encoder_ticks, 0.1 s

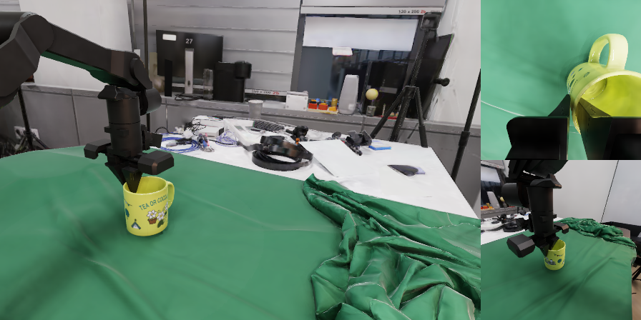R joints 12 147 134 -76 0 14, 486 102 84, 2 0 -100, -3 -100 0, 3. Camera 85 -298 352, 87 34 -34, 38 -92 6
2183,3723,3568,1186,2050,2205,3

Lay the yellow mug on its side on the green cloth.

2184,3716,3571,1180,2053,2207,0
